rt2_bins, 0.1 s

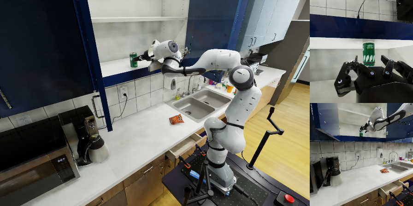R 673 115 713, 92 12 -37, -13 99 -1, 88. Camera -247 695 994, 67 -54 -52, -63 -78 0

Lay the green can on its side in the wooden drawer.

0 132 129 127 128 128 128 0
